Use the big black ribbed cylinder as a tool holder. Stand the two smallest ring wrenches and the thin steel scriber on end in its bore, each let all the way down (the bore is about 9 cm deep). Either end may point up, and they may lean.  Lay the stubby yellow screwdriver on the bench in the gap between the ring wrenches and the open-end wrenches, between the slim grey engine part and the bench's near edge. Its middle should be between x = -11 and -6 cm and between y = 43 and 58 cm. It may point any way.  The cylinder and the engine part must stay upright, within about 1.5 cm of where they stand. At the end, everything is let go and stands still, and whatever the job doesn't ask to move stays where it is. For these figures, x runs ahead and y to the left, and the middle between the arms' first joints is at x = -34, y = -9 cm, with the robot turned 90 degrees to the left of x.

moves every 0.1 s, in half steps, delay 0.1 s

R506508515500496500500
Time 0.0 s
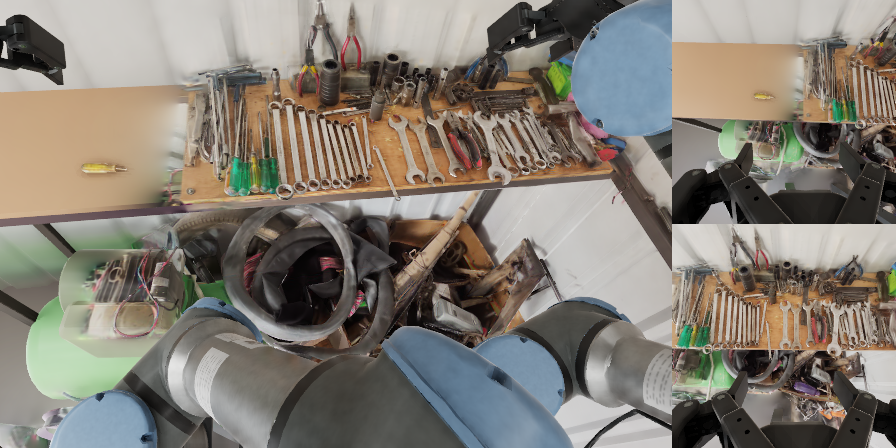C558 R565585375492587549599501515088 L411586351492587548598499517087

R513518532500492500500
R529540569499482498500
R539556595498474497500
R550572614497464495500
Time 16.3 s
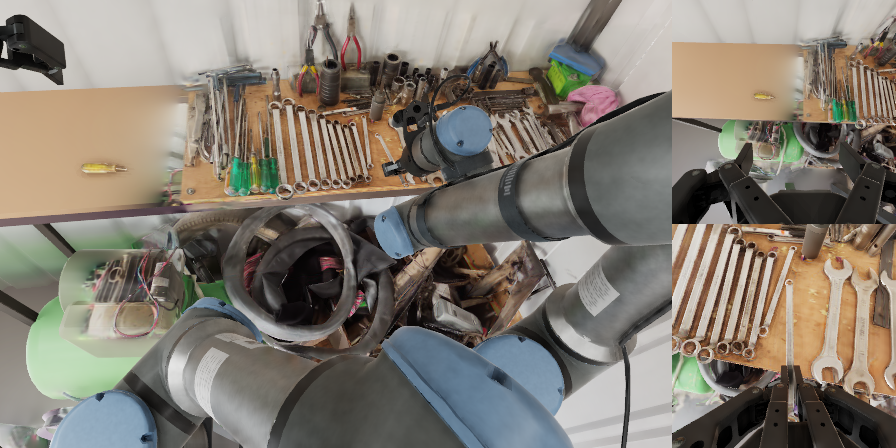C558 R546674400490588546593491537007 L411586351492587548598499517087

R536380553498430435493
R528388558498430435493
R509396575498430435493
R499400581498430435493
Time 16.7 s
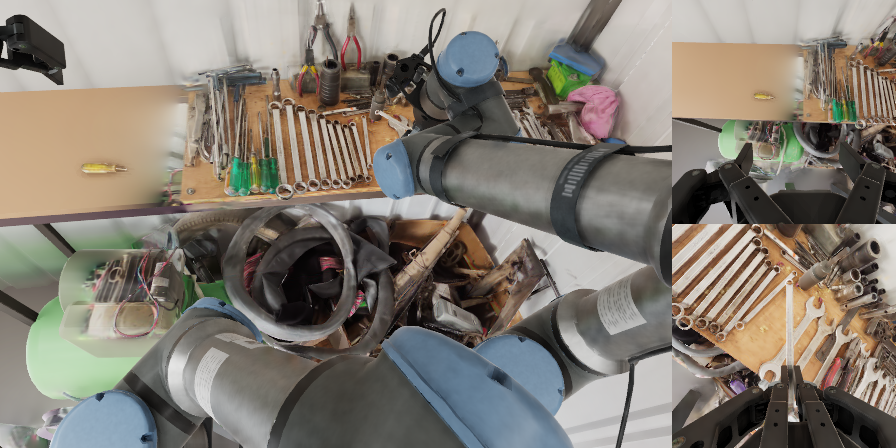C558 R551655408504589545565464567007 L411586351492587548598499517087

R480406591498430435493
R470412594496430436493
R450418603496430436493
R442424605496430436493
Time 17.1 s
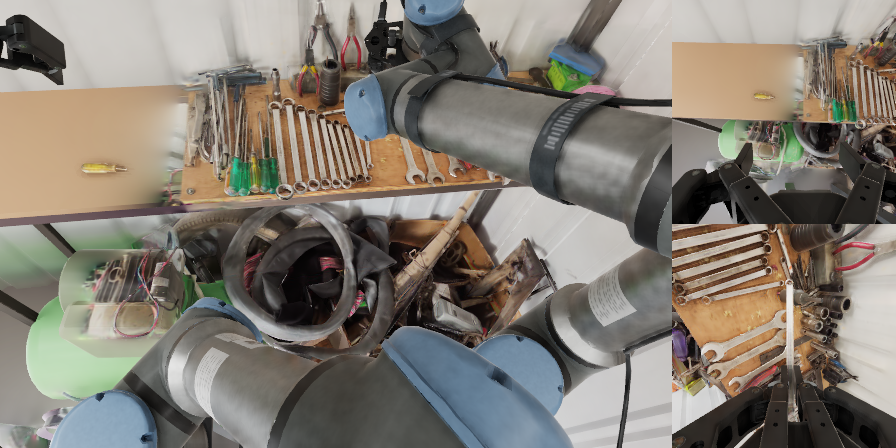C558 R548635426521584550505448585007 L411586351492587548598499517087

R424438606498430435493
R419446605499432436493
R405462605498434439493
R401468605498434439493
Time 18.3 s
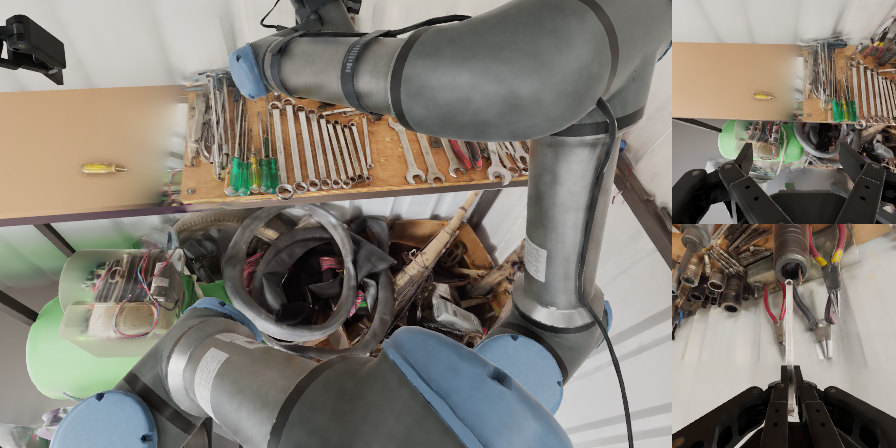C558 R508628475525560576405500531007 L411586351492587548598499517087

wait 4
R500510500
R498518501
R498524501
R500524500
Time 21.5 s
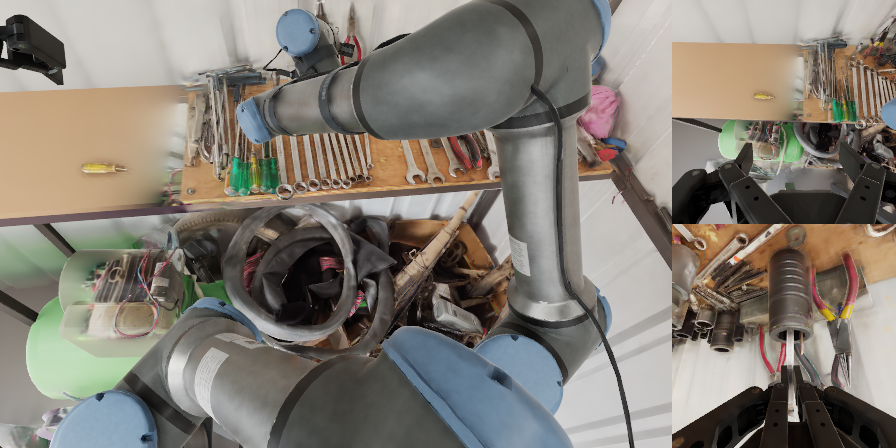C558 R507654475525560576405500531007 L411586351492587548598499517087

R501502497500500500508
hold
hold
hold
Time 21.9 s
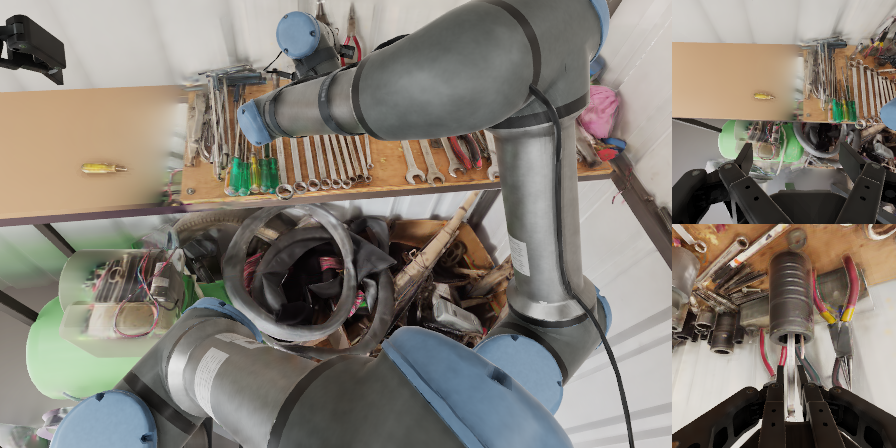C558 R507654475525560576405500531015 L411586351492587548598499517087

R495494482
R490488466
R491478422501504502500
R497474392500506504500
R509480385504532528500
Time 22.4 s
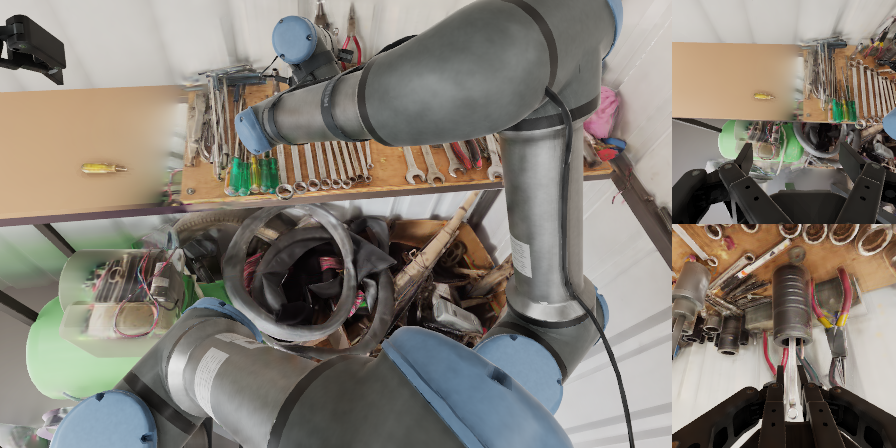C558 R506652466526560576405500532015 L411586351492587548598499517087

R520490404507556549500
R528502427509574566500
R529506436509572566500
R527512446509572566500
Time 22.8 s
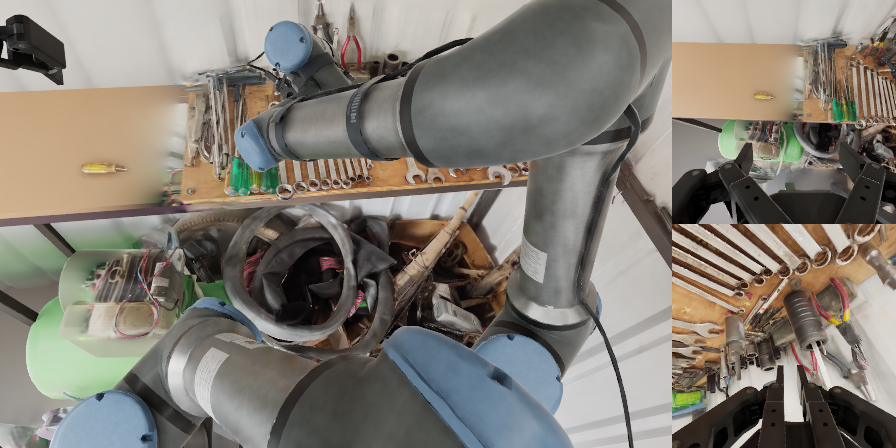C558 R510651449531566568426472561015 L411586351492587548598499517087

R529514450508574564500
R530518456508574564500
R531518457509574566500
R531522460509572566500
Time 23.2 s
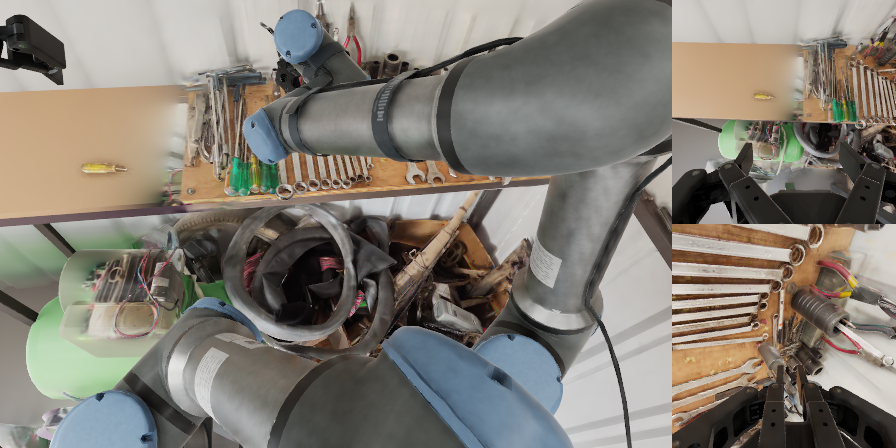C558 R514653440531576557477447582015 L411586351492587548598499517087

R531522462509572566500
R532528464508572564500
R532528466508574564500
R531534469509574566500
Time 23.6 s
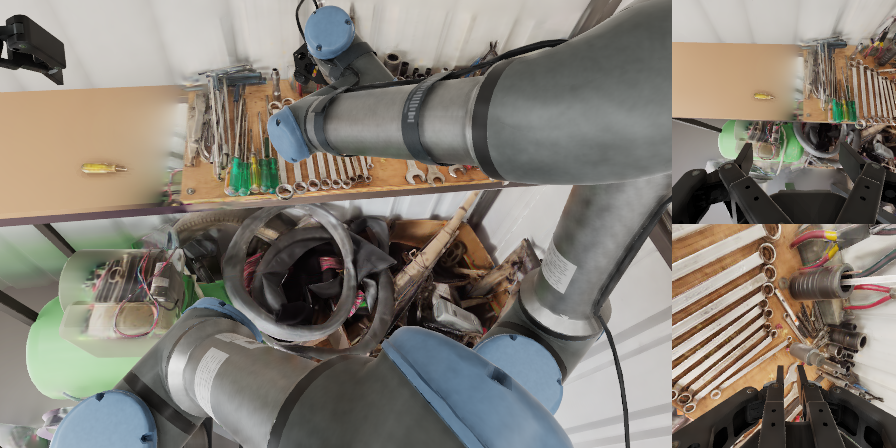C558 R520658433522584549538446575015 L411586351492587548598499517087

R530534472509574566500
R533542473509572566500
R533546473506572565500
R532558475507570562500
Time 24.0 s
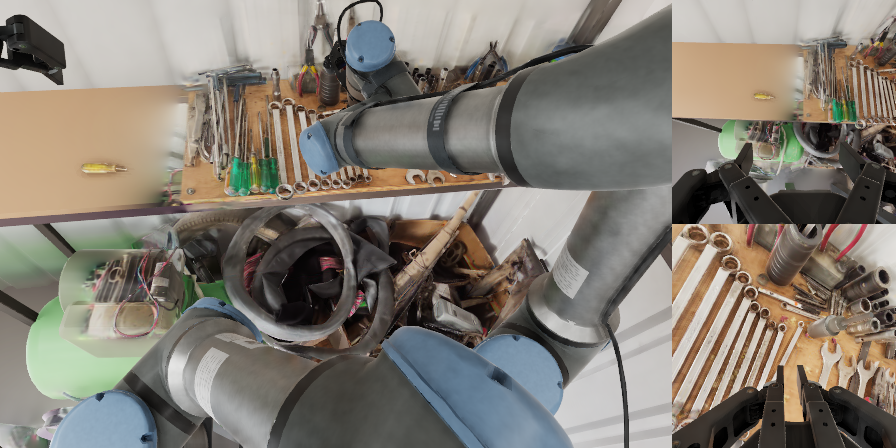C558 R525665428508588547585469543015 L411586351492587548598499517087

R531566478508568560500
R524562485506546540500
R517550489503524521500
R507528496499506507500
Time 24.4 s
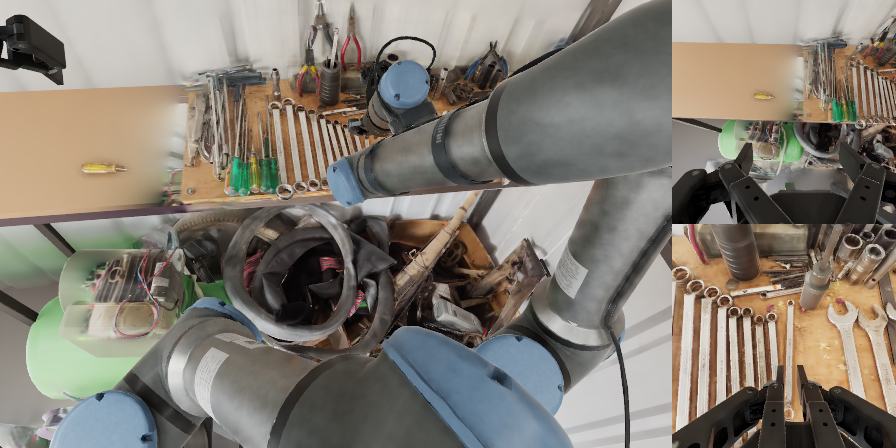C558 R530675425497587550600498508015 L411586351492587548598499517087

R505514497
hold
hold
hold
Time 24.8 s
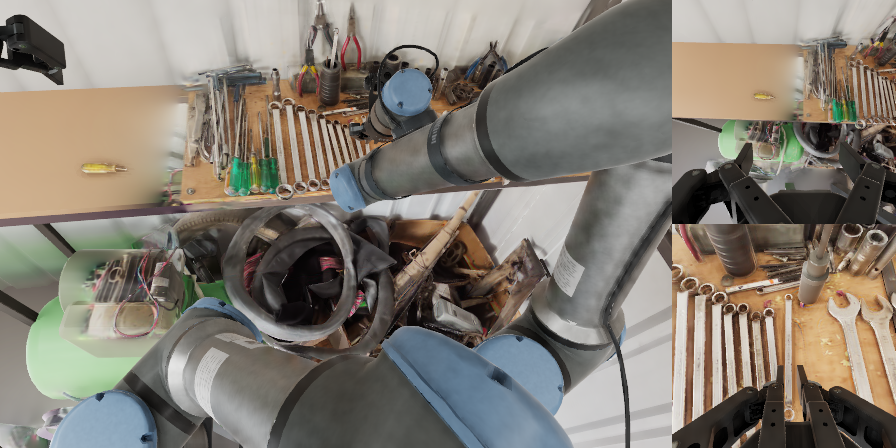C558 R531678424496587550600501506015 L411586351492587548598499517087

R500506504
R500514509
R500530516500502500500
R498540522
R498544517
R501538511
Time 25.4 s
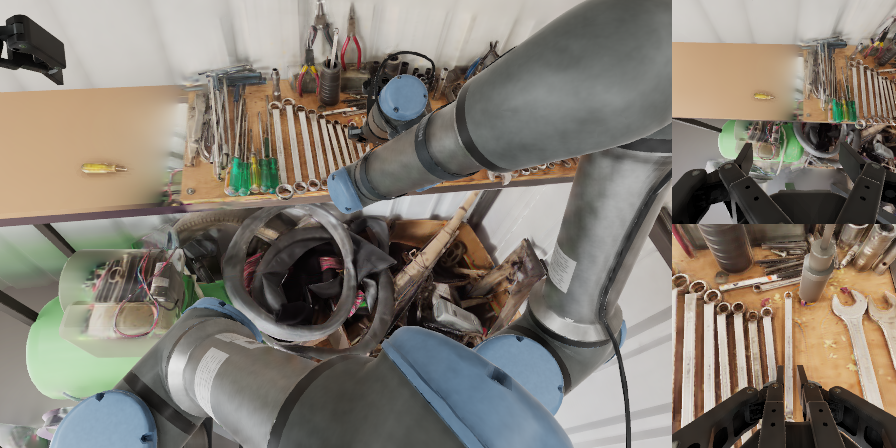C558 R531684427497587550600501505015 L411586351492587548598499517087

R501526502
R501518502
R500508500500502500485
R500502500500502500485
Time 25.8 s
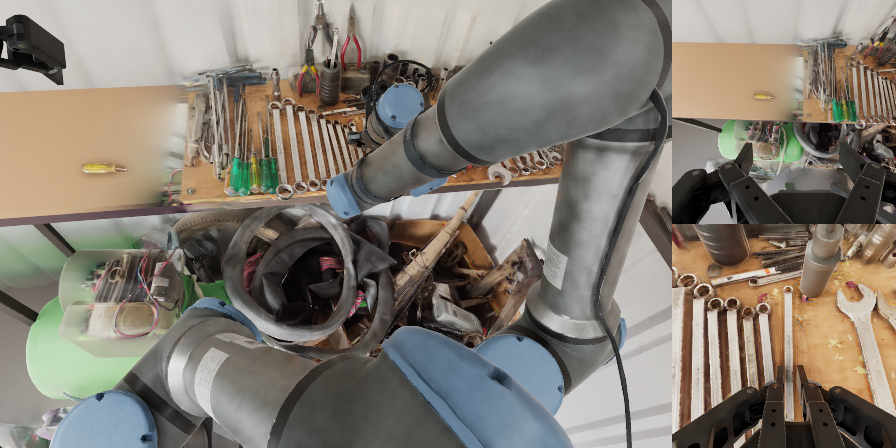C558 R531688427497587550600501505015 L411586351492587548598499517087

R500498500500500500486
R498498501499500498492
R498500501499500498492
R499498503502500499492
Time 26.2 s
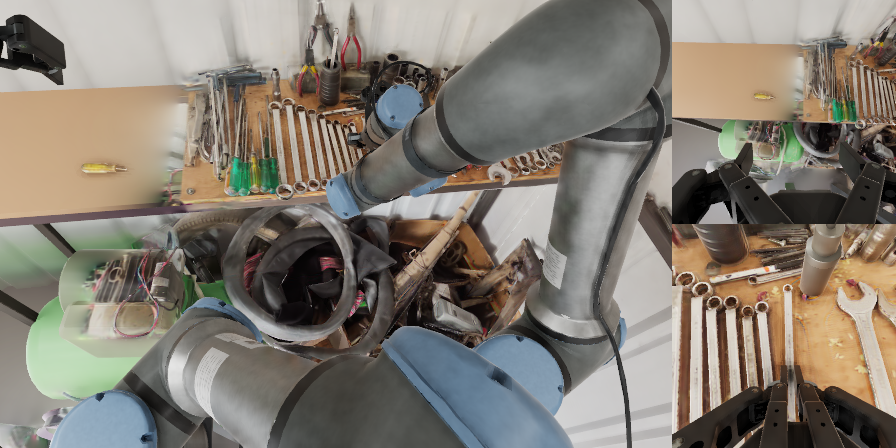C558 R531688427497587549600500505008 L411586351492587548598499517087

hold
hold
hold
R499484498
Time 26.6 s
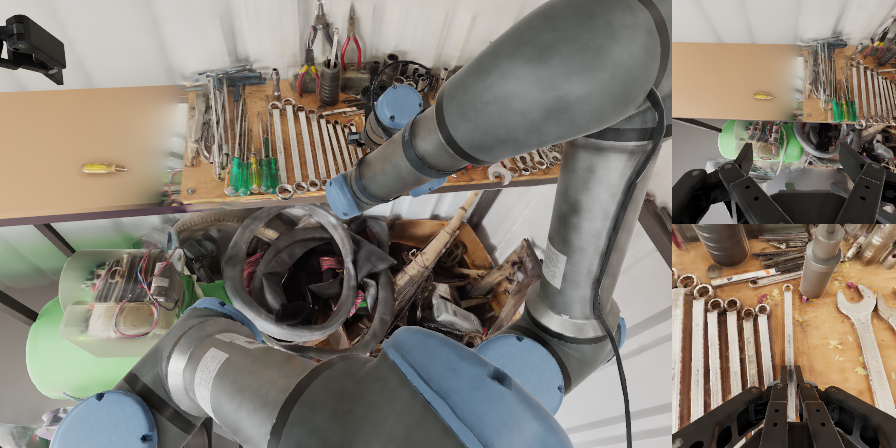C558 R531688428497586550600500505008 L411586351492587548598499517087

R499464498
R506420503498486488492
R515390506496472472492
R527372515495452450492
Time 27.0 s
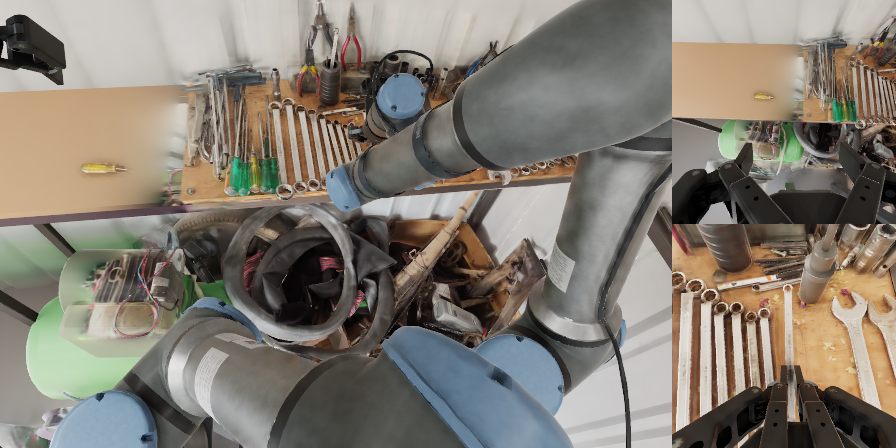C558 R532680427499587549599496510008 L411586351492587548598499517087

R534378520494442439492
R529388532493432433492
R524392535493432433492
R512400542493432433492
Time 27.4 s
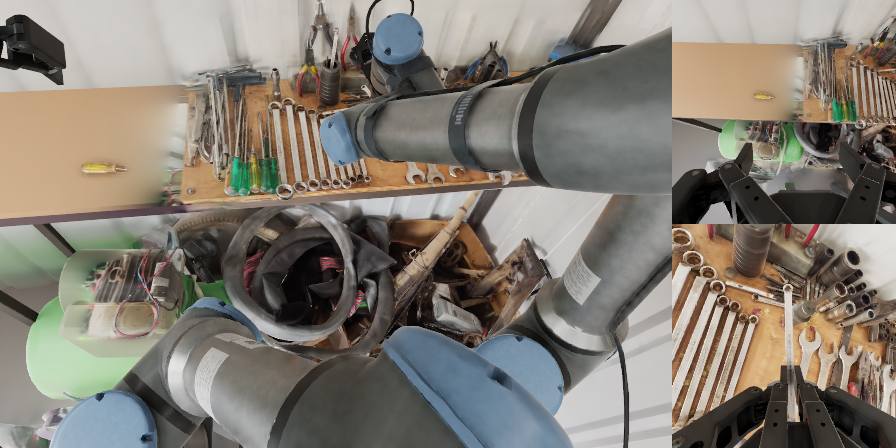C558 R537659431514587547581462545008 L411586351492587548598499517087

R507400546492434431492
R493406554492432431492
R485410556492432431492
R470420558492432431492
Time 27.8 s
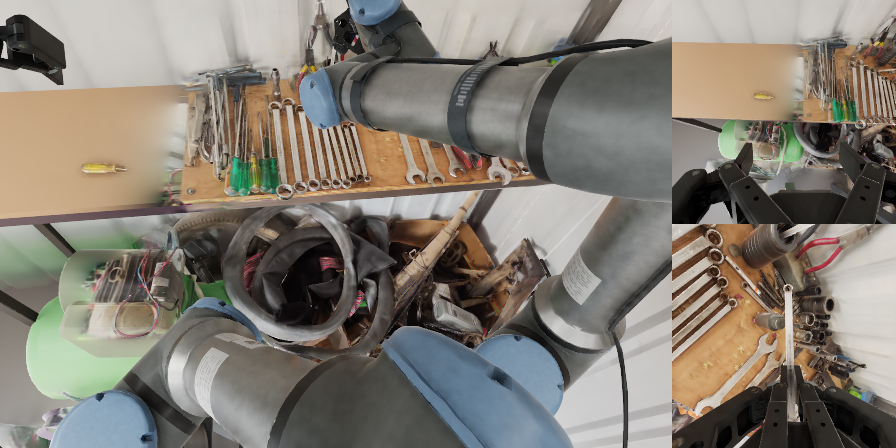C558 R538641440530580552533440573008 L411586351492587548598499517087

R464426559492434431492
R451434559492432431492
R442440560492432431492
R430452559493432433492
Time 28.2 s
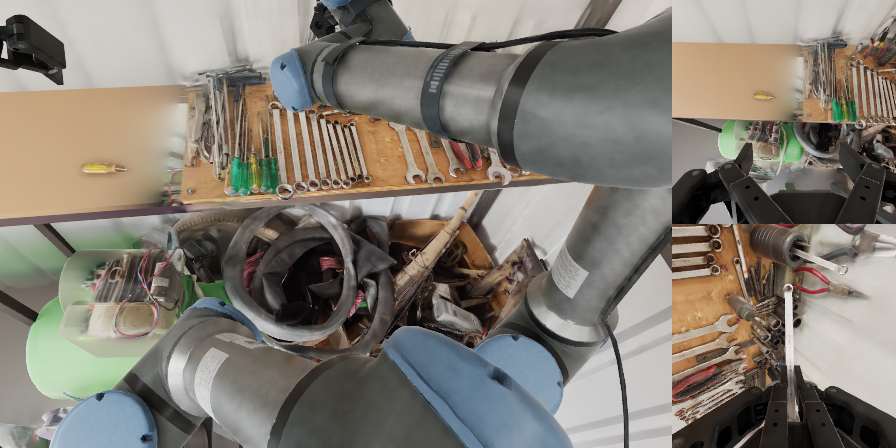C558 R531628450538568563474443578008 L411586351492587548598499517087

R425462558493434433492
R416480556492434431492
R411492554492434431492
R415520554492436436492
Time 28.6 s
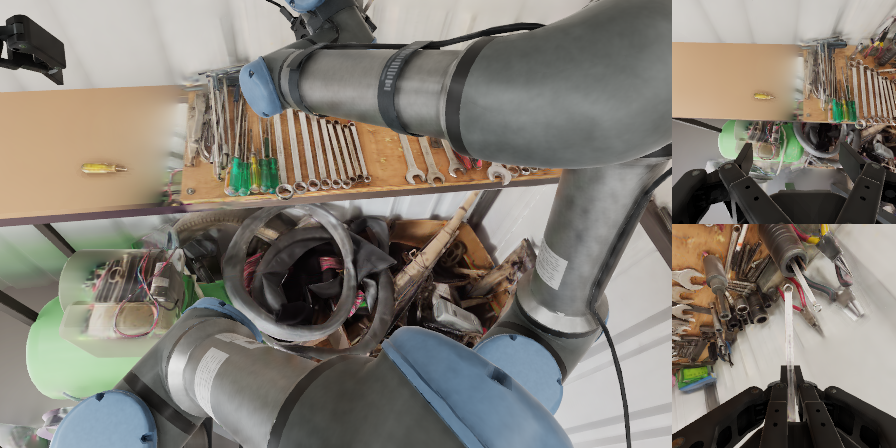C558 R517623461535556575424469558008 L411586351492587548598499517087

R422536553492440440492
R454546541496464463492
R481540531498486485492
R502524515
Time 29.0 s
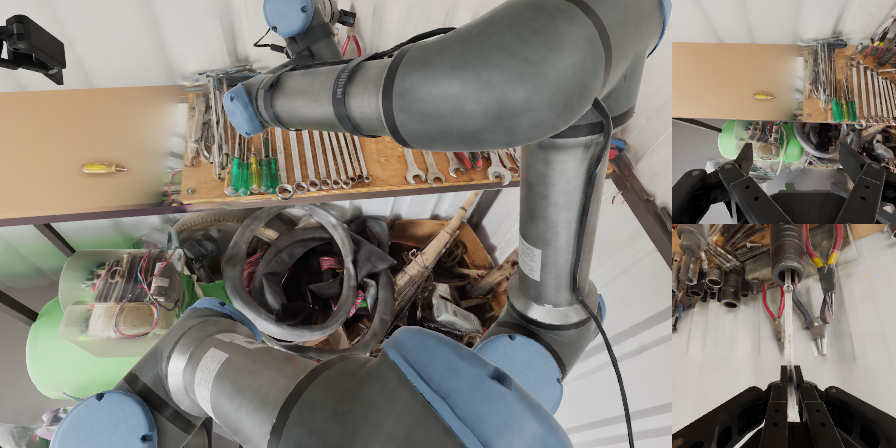C558 R505629469527549583405499531008 L411586351492587548598499517087

R502510508
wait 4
R500506500
R500514500499500498492
R500520500
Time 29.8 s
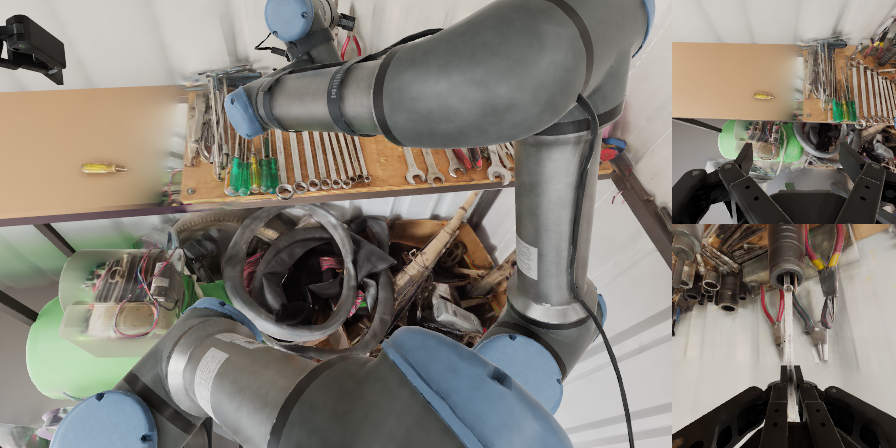C558 R506631470527549583405498532008 L411586351492587548598499517087

R502524499
R502524499
R502524499
R502522499
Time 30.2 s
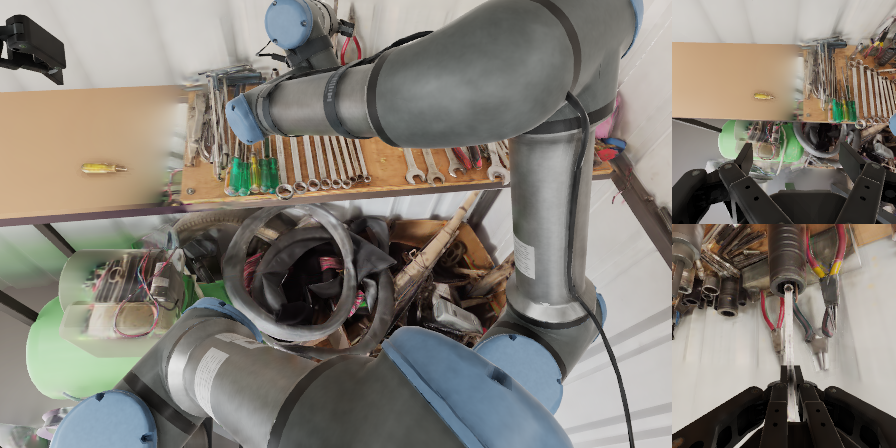C558 R505635471527549583405499532008 L411586351492587548598499517087

R502522499
R502522499
R502524499
R502524499
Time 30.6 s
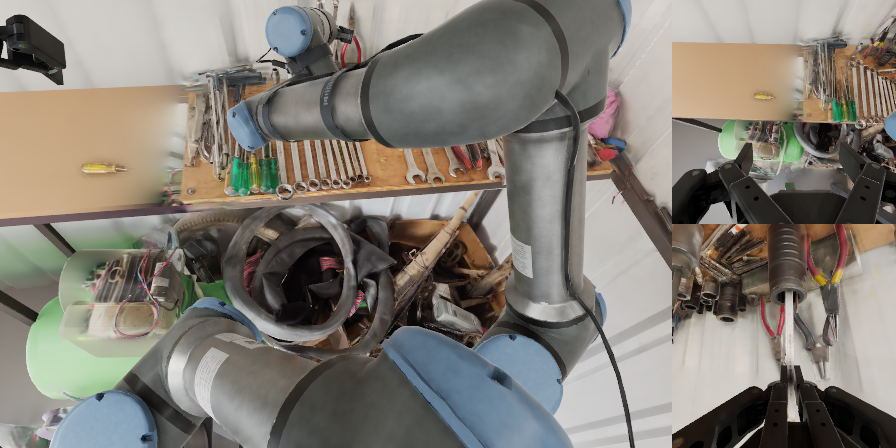C558 R505639471527549583405499532008 L411586351492587548598499517087

R502524499
R502522499
R502522499
R502522499
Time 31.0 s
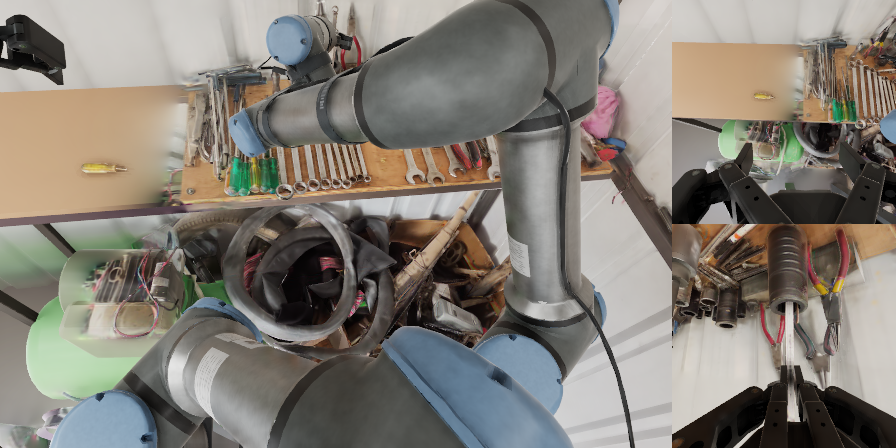C558 R506642471527549583405499532008 L411586351492587548598499517087

R502524499
R501524497
R501524497
R500522500
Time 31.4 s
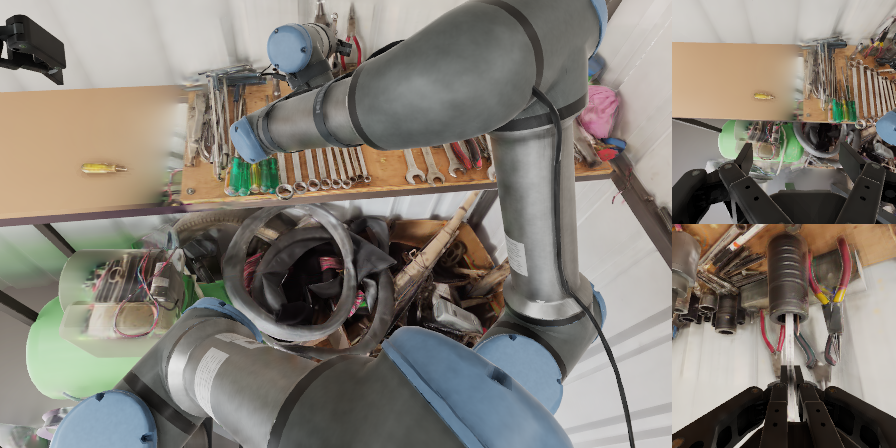C558 R506647471527549583405499532008 L411586351492587548598499517087

R500522500
R500522500
R499522498
R501524497
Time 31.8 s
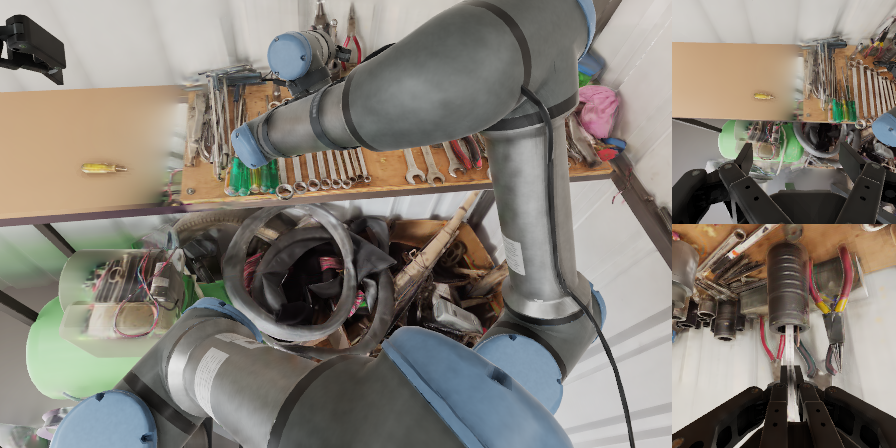C558 R506650471527549583405499532008 L411586351492587548598499517087

R501522497
R500522500
R500522500
R500514500500500500514
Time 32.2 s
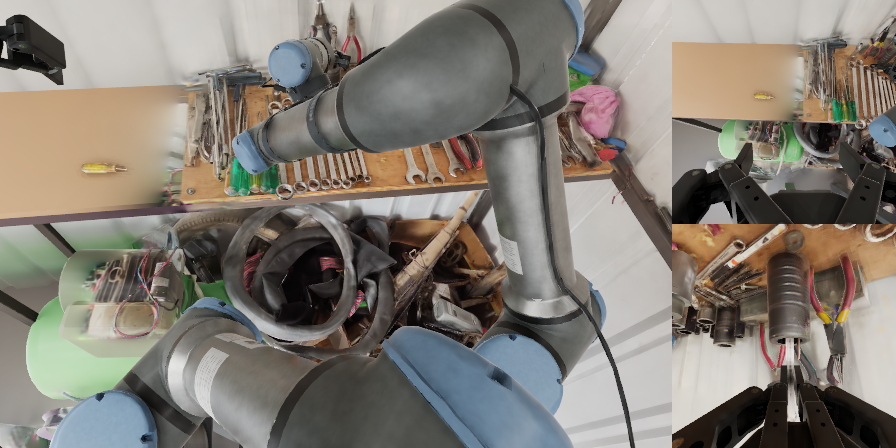C558 R506654471527550583405499532008 L411586351492587548598499517087

R501504497502500499513
R501502497500500500513
hold
hold
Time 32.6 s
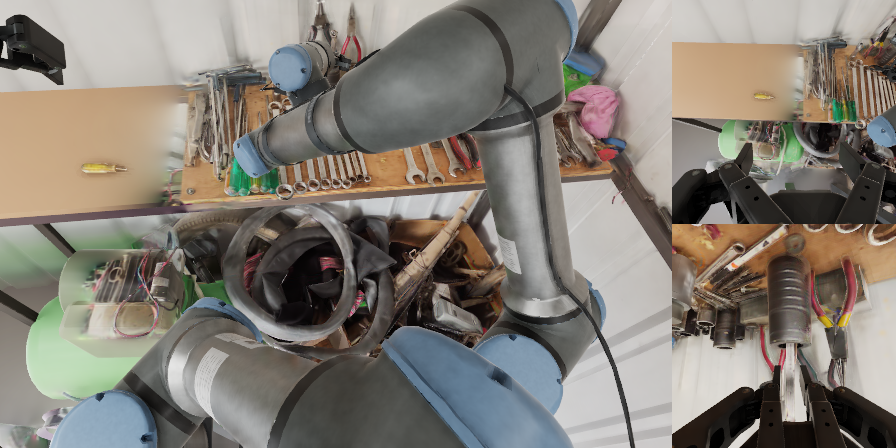C558 R506655471527549583405499532021 L411586351492587548598499517087

hold
hold
hold
hold
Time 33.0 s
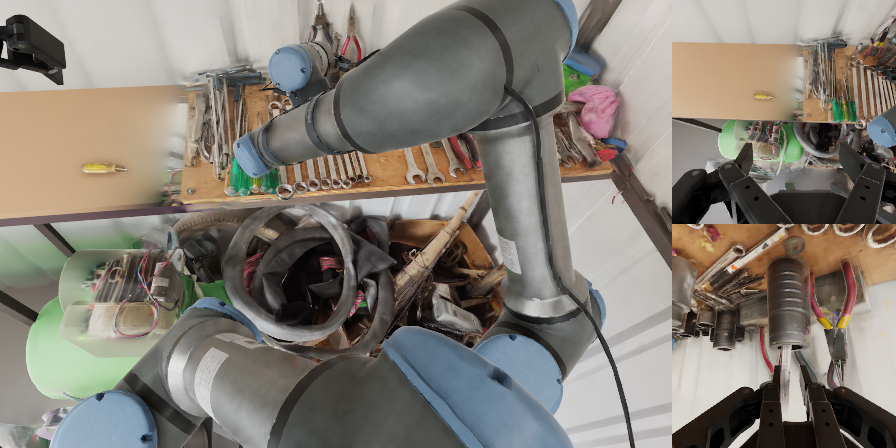C558 R506656470527549583405499532021 L411586351492587548598499517087

hold
R496492484 L493512513500496500500
R494484469 L486522524499492498500
R503464432 L472552552498480497500
R517450406 L460574572495470496500
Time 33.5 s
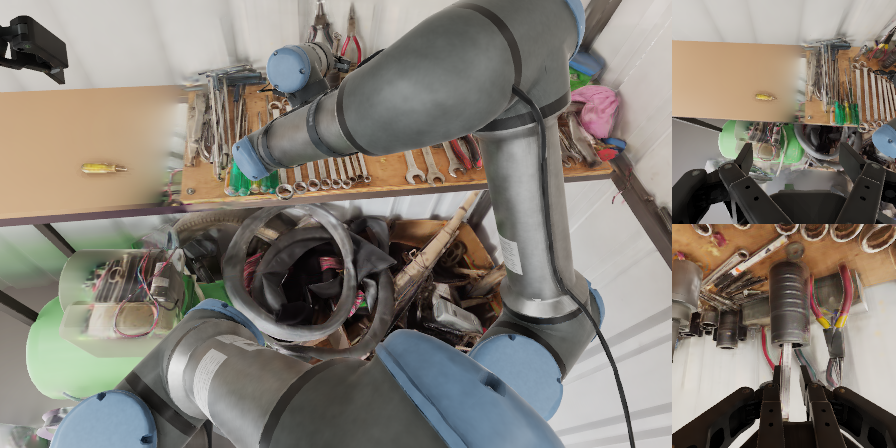C558 R505654467527549583405499532021 L409589353491587548598499521087

R544436389500496500500 L453598588494456494492
R563434392502492499500 L453604588493450492492
R585434402502488499500 L453610584492442490481
R592436410500486500500 L453612581492440490488
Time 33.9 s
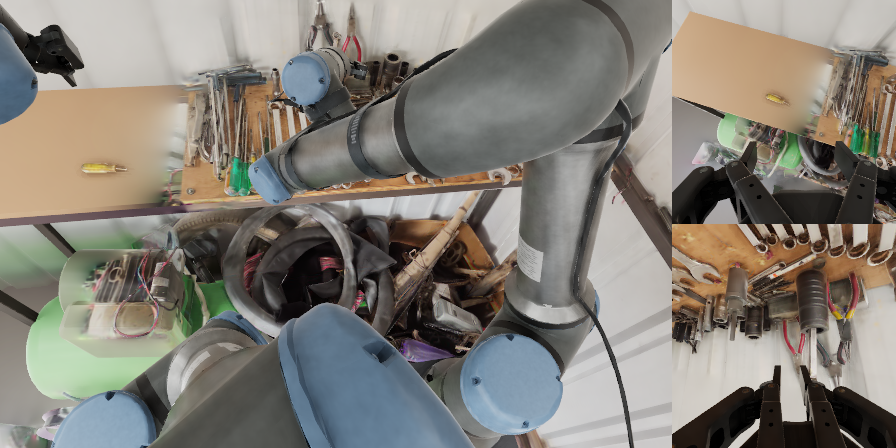C558 R514643448525549584404499529021 L401606368482589541588496547080

R603438422498484501500 L456616577491436491476
R610440425500482500500 L458620573492436490485
R616444433500482500500 L459622571491434489475
R618446437500482500500 L460622568492434490487
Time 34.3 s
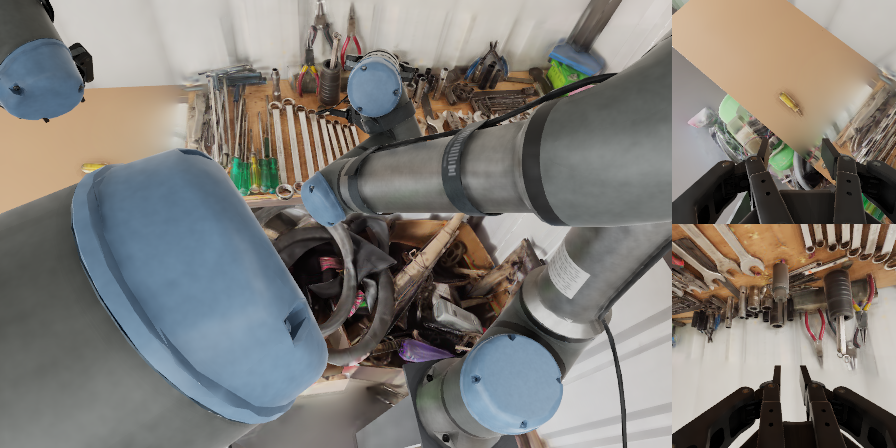C558 R533632433516549585402500519021 L393627382474593527563495578056

R622446444501484502500 L462624564491434491483
R624446447501484502500 L465626561491434491492
R628448454500484500500 L467630555492438490494
R630450458500484500500 L469632551492442490500
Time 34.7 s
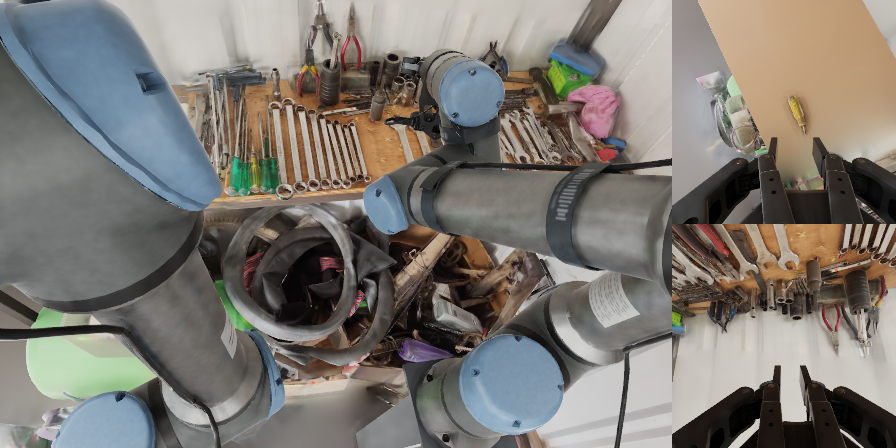C558 R555622423507549587400499508021 L386650394471595510525497597038

R633456463500484500500 L473630542494456494500
R636456468500484500500 L476626536495466496500
R632460479500486500500 L485594522499484498500
R627460486502488499500 L492564514499492498500
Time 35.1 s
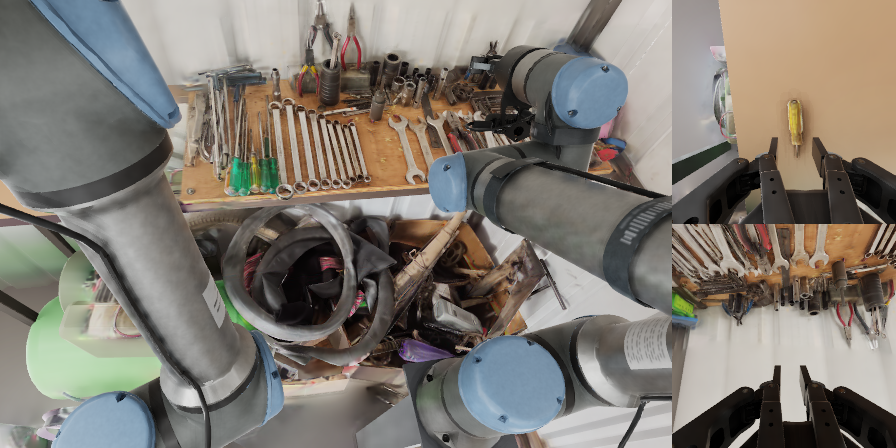C558 R579614416498549587400499498021 L381673401474597499498500600038

R595472493500492500500 L497528506
R565482498 L498514501
R526494502
R513498502
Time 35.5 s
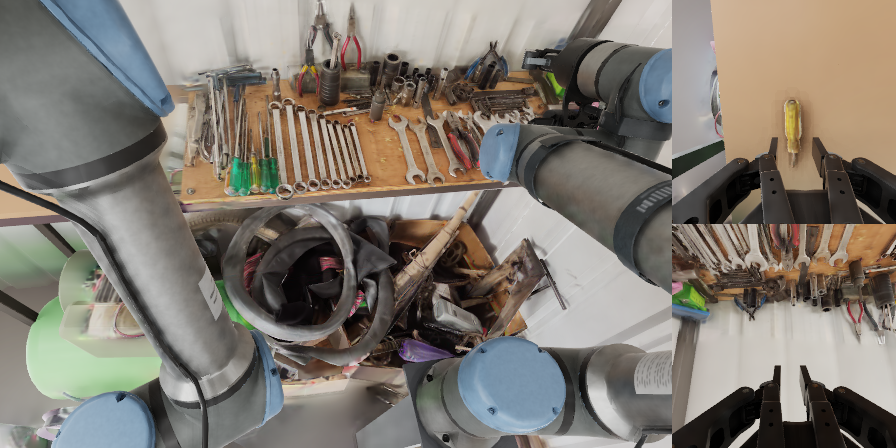C558 R595609415494549587400499494021 L380679402475597498497501600038

hold
hold
L493506499
L488514500
L479532500501496502500
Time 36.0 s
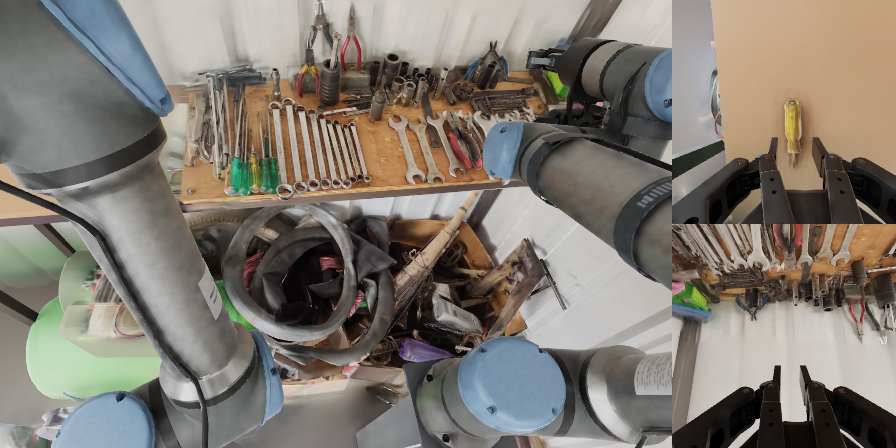C558 R596609415494549587400499494021 L380679402474597499496500600038

L476544497
L479548496
L489544497
L497534499
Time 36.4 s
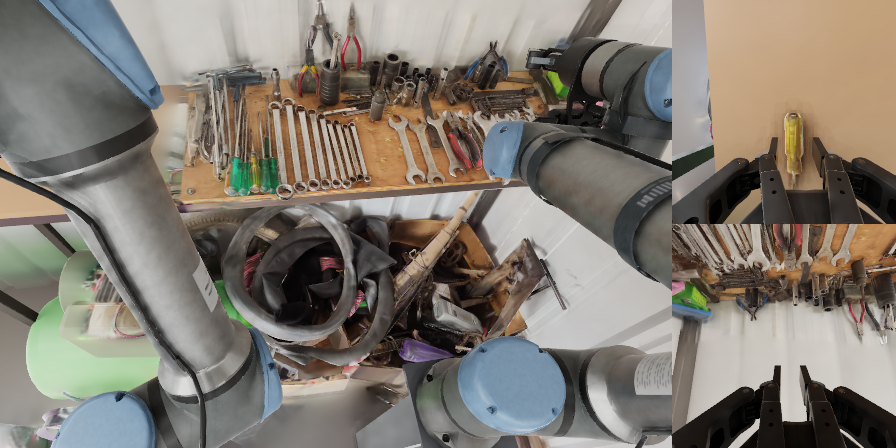C558 R596609415494549587400499494021 L376686402474596499495500600038

L499524498
L499512498499498498462
L501506497499498498462
L501502497499500498463
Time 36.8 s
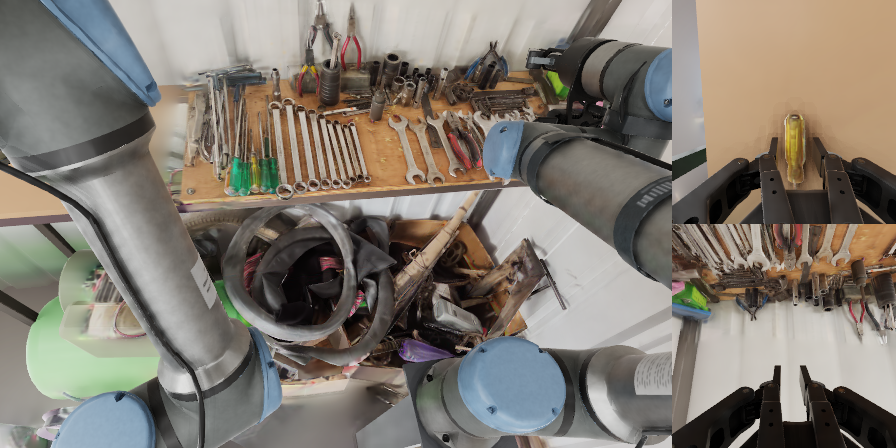C558 R596609415494549587400499494021 L375689402474597498494500600030

L502502499500500500477
L502502499500500500479
L502502499500500500479
L502502499500502500479
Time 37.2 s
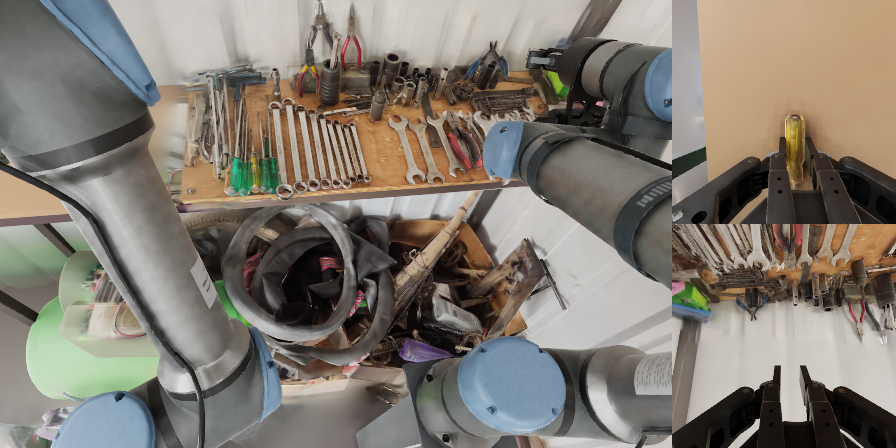C558 R596609415494549587400499494021 L375689402474597498494500600021

hold
hold
hold
hold
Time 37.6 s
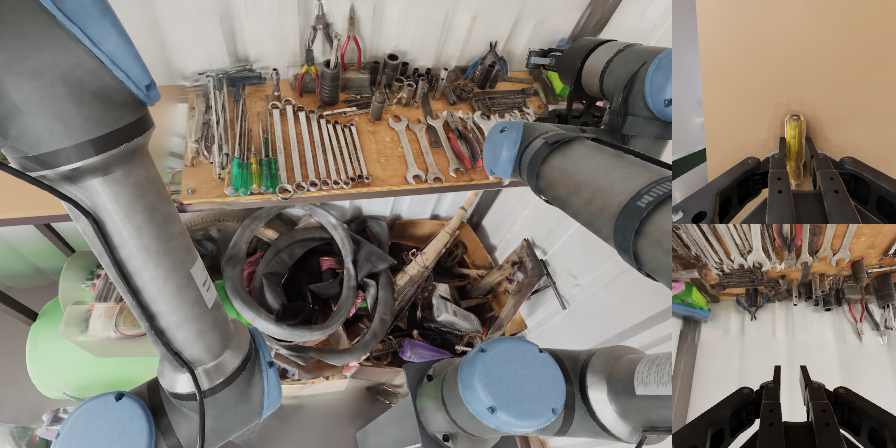C558 R596609415494549587400499494021 L375689402474597499494500600021

L502488499
L502474499
L509438500
L514410504500502500490
L559406511500514500490
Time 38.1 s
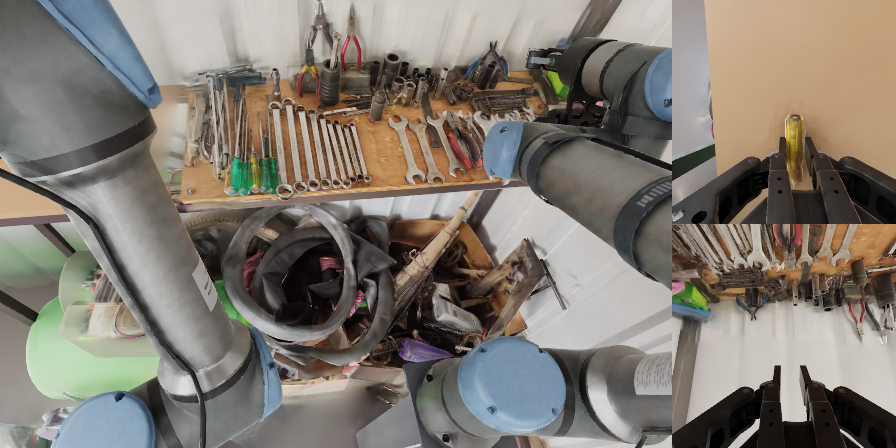C558 R596609415494549587400499494021 L376686401474597498494501600021

L597422517500524500490
L639458524500534500490
L651482524500536500490
L660500525500538500490
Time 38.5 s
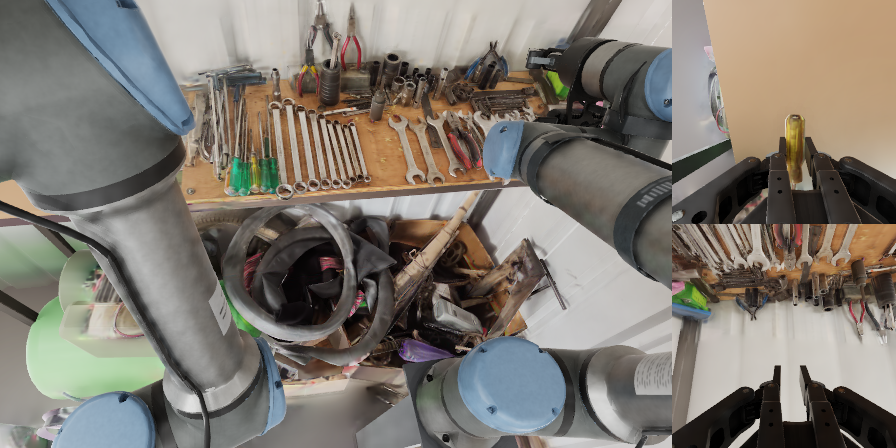C558 R596609415494549587400499494021 L394671405475597502510501600021

L660498525503538501490
L659498526503538501490
L660496525500538500490
L660496525500538500490
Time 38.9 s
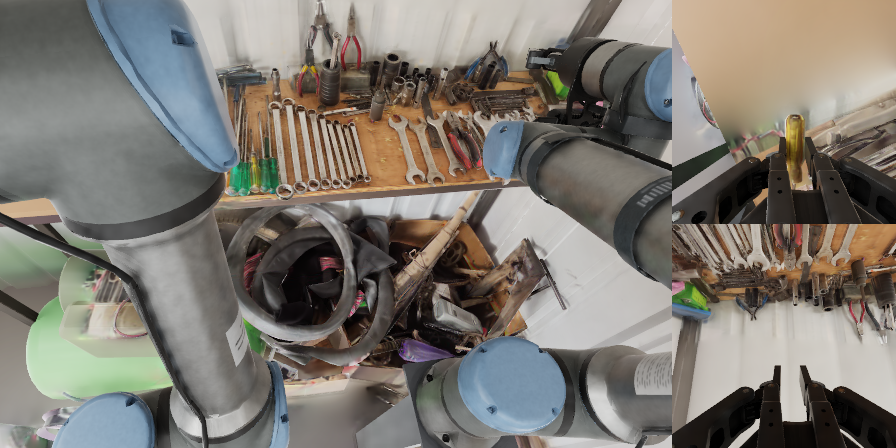C558 R596609415494549587400499494021 L423671409476597509533500594021

L661498527500538500490
L661500527500538500490
L660498528500538500490
L660500525500538500490
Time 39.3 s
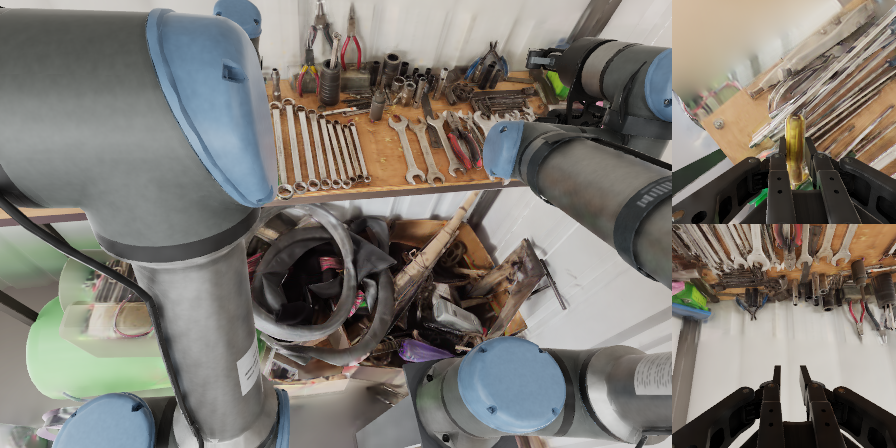C558 R596609415494549587400499494021 L452671414478597514555500584021

L660500525500540500490
L661500527500540500490
L660498525500538500490
L660500525500538500490
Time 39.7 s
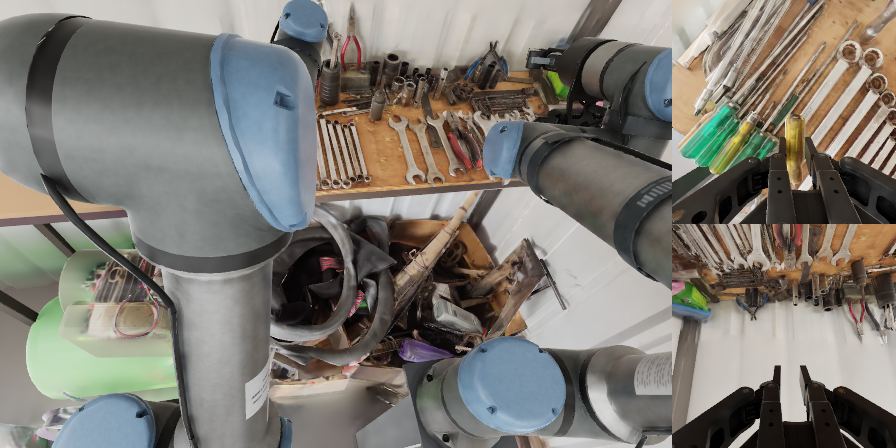C558 R596609415494549587400499494021 L481670418482597519574500568021

L662500524500538500490
L660500525500538500490
L662500524500538500490
L659502524500538500490
